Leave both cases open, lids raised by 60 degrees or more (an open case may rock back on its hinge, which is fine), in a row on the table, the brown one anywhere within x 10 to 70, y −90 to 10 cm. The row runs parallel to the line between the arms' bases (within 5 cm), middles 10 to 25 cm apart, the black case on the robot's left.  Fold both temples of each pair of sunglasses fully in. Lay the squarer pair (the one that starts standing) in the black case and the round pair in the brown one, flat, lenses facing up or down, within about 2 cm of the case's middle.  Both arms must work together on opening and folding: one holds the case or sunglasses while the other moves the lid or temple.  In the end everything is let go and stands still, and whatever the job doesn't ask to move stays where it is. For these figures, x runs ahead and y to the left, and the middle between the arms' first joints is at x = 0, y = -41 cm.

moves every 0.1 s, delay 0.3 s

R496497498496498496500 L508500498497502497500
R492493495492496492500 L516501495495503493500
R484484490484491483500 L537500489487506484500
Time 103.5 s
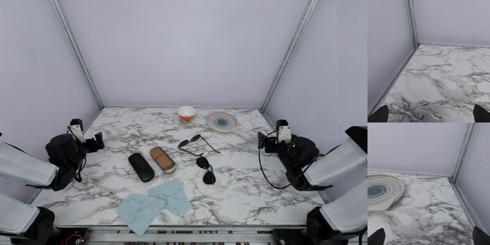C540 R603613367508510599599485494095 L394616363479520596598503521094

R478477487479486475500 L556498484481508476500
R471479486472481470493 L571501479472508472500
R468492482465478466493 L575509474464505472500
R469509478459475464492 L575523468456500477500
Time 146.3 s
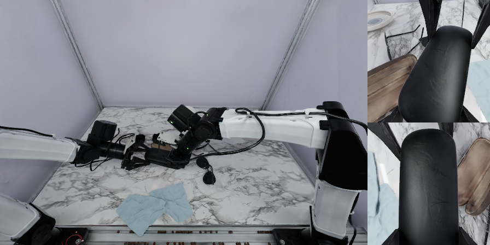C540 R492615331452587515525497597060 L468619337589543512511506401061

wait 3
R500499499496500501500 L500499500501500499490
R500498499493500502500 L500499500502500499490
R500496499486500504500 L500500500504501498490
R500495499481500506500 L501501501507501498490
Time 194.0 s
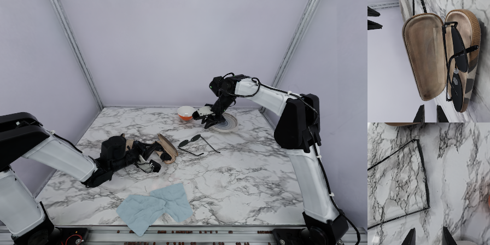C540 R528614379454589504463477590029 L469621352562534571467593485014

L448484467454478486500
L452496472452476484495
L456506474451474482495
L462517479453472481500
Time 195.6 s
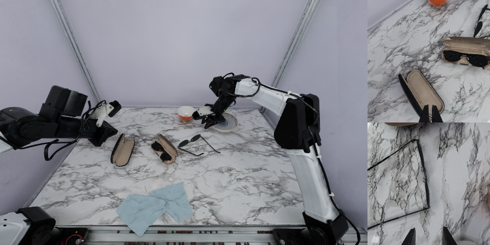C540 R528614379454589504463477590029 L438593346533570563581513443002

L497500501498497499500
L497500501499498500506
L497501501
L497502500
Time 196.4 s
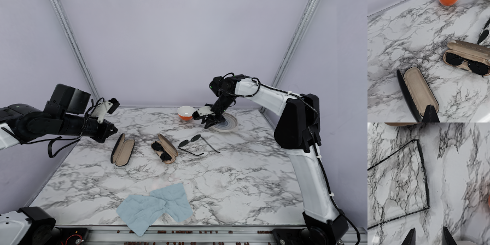C540 R528614379454589504463477590029 L437594348532571563587505451000

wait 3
R497506500501498500500
R494513500502497501500
R489524500504494503500
R486534500505493504500
R486528500506493503500
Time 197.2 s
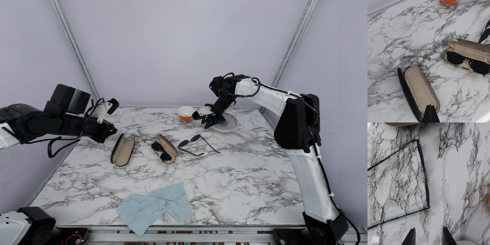C540 R528614379454589505463476590029 L436594348531572563587505452000

R483522502507493503500
R482516503507494503500
R485513502506495503500
R488516500504496502500
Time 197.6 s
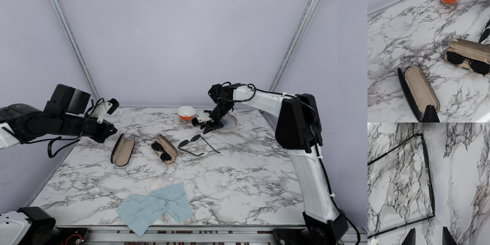C540 R527623379453588504461476589029 L436594348531572563587505452000

R489517500502497501500
R489517499502497500500
R489518498501497500500
R490521497500497499500
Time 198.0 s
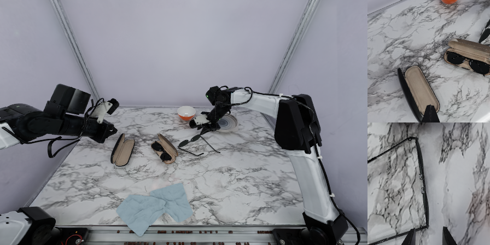C540 R524625380450587507460470587029 L436594348531572563587505452000

R492525497499498499500
R493528497498498498500
R494529496498498498500
R495529495497498497500
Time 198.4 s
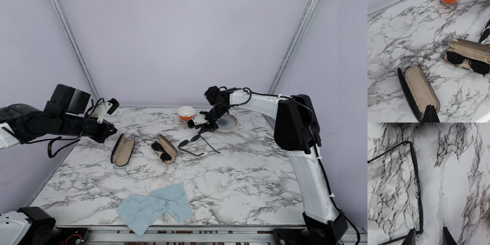C540 R521624380449585509460467585029 L436594348531572563587505452000

R496529494496498497500
R497529494496499497500
R498529494496499497500
R498528494496499497500
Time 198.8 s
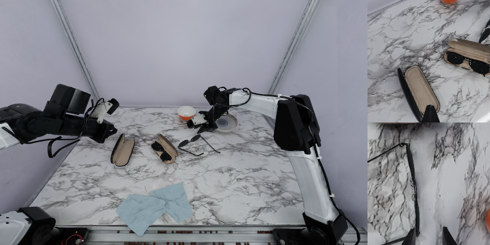C540 R520624381448585510459465584029 L436594348531572563587505451000

R498526495496499497500
R499519496497499498500
R500508499
hold
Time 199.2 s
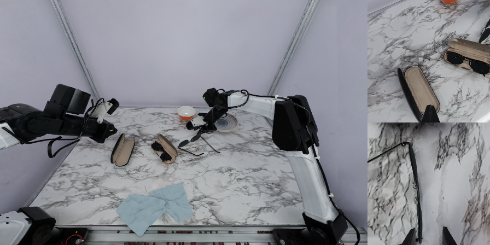C540 R520628380449586508458467585029 L436594348531572563587505451000

R500495502
R501495502
R501495501
R501496501
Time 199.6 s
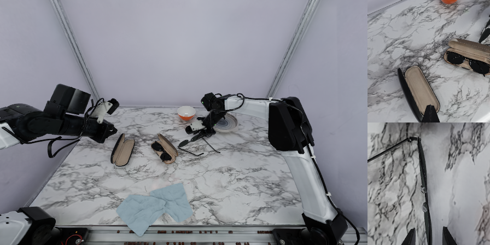C540 R519633379450587505457470585029 L436594348531572563587505451000

R501496501
R501496501
R501496501
R501496501
R501496501
R501496501
R501496501
R500496501
R500496500
R500496500
R500496500
R500496500
R500496500501500500495
R500497500501500500495
R500497500501500500493
R501500500500500500493
R501502500500500499493
R501503500499500499493
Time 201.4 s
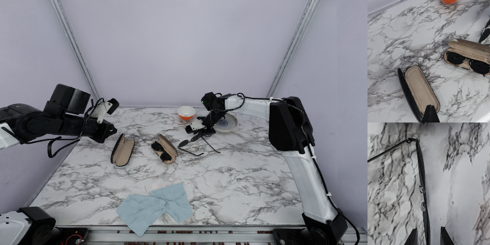C540 R519632379450586506458469585024 L436594348531572563587505451000

R501503500499500499493
R501503500500500499494
R500503500500500499495
R500503501500500500495
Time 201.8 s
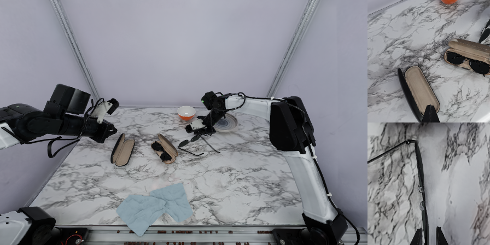C540 R519631379450586506458469585014 L436594348531572563587505451000

R500502501500500500495
R500502501500500500495
R500502500
R500502501
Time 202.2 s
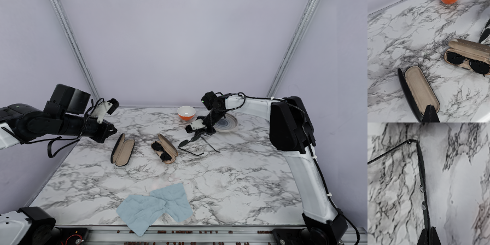C540 R519631379450586506457469585004 L436594348531572563587505451000

R500502501
R500502500500500500506
R499502500
R499502500
R500502501
R500502501
R500502501
R499502500
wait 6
R500502500
R500502500
R501502499
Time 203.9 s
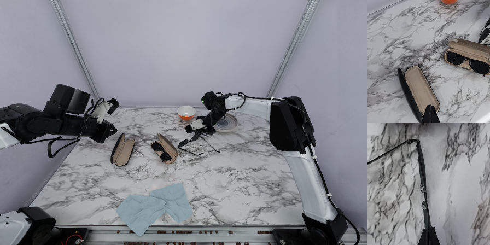C540 R519631379450586506457469585003 L436594348531572563587505451000

R501502499
R500502499
R504494501499501499500 L501501499
R508485503499502499500 L502500498500501499500
R512470503499505500500 L505501495501502498500
R514456501498507501500 L508501493502504498500
R514444488495515505500 L512503488503506497500
R511431476492522509500 L514507485503508496500
R503420459488530515500 L519509480503510495500
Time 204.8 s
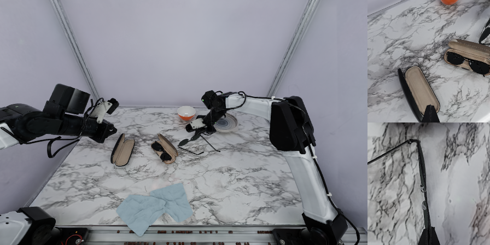C540 R520629379450587506458470585003 L436594347531571563587505452000

R494415449484536520500 L523508478504512494500
R484425448479538524500 L527506476505515493500
R473437449475538526500 L529506474505516492500
R465453455471536527500 L530506473505517492500
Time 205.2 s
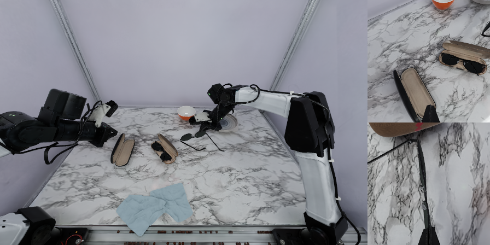C540 R525616373449585510477475594003 L439594344536567565585505448000

R464463460468536528500 L531506473505518492500
R462470467466534528500 L531506473506518492500
R460471471465533529500 L530506473506518491500
R454473476464530529500 L529505474505517492500
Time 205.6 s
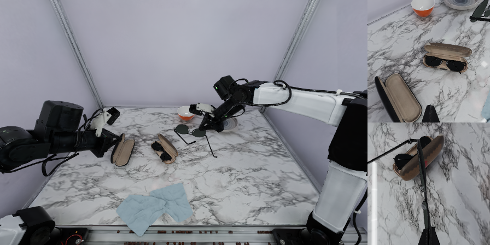C540 R520602359437577513514495599003 L445595336549560563578503437000

R450476478462528529500 L528503475505517492500
R444482481461525529500 L526502478505515492500
R440488483459522528500 L523504479504515493500
R433500487457519527500 L520505481503513494500
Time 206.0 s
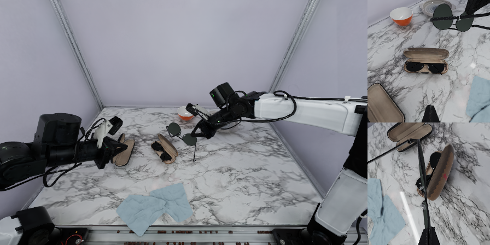C540 R510602350427568511542531585003 L453596329562553558567501426000

R428514491454516525500 L518504483503512495500
R430521494457513521500 L516504485503510496500
R434519496461510519500 L514504486502509496500
R448502499472507516500 L511504489501508497500
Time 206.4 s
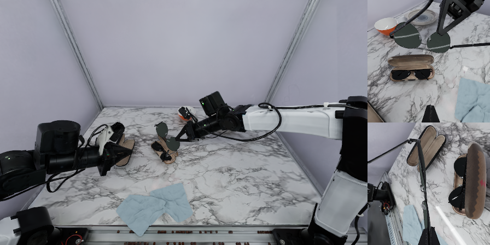C540 R493604345416554506548568556003 L458596324572546552559501419000

R457483503482505516500 L509505490501507498500
R471468504491503515500 L507505492500505499500
R480465503497501513500 L506506493500505500500
R486470501500499510500 L505507494499504500500
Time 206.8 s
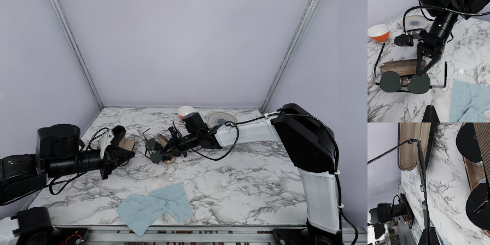C540 R478621342412548497547586519003 L461596322576542549554501416000

R489476499501499507500 L504507494499504500500
R490478499502498506500 L504507494499503500500
R490479499502498506500 L504507495499503500500
R491481499503498506500 L503505496
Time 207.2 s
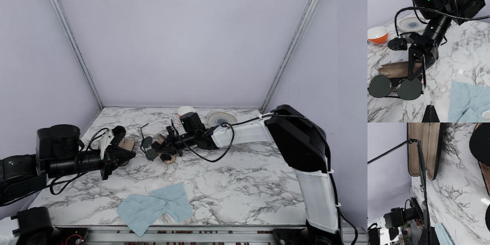C540 R474618344409542497542590511003 L462596321577541549553501415000

R494487498502499504500 L501502499
R497494498
R499498499
hold
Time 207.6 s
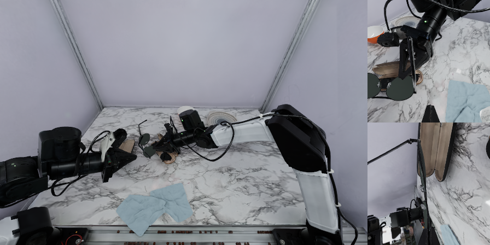C540 R472614344408538497537592513003 L462597320578541546551500414000

hold
R501499501
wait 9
L508501506
L516502511
L523501521
L527496528502499499500
L517483536505499496500
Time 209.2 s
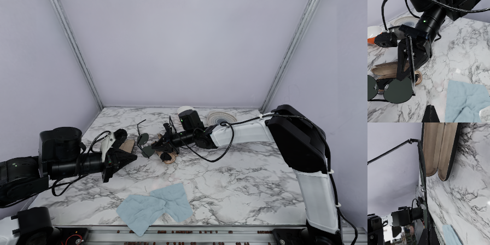C540 R472613343407537496536592513003 L463598320579542546550500413000

L506470541508499494500
L498469544509499493500
L495477543508501494500
L498491538506503495500
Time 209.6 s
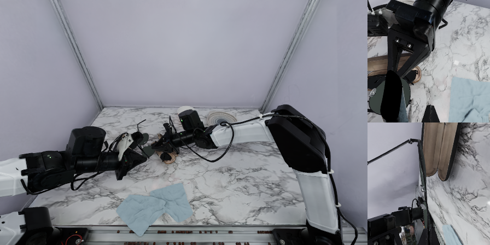C540 R472613343407537496536592513003 L468606326576550543550498413000

L500498535505504496500
L501499530506504496500
L501496525507504495500
L488484515508504495500
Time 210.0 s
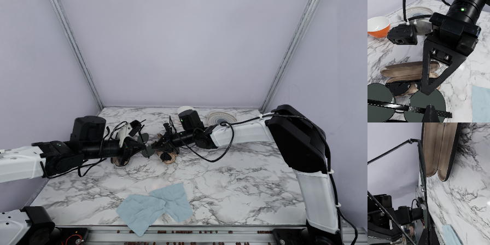C540 R472613343407537496537592513003 L465606339575547546553499415000

R500497499 L474479506506503496500
R500497499 L477480500505503497500
R500497499 L476480499503503498500
R500497499 L476486501500504500500
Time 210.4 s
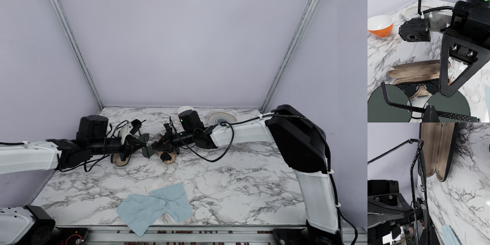C540 R472614344408538497538592513003 L462609346576545546552499415000

R500497499 L473489513497503501500
R500497500 L472483526
R500497500 L482478528501504499500
L492482526500506499500
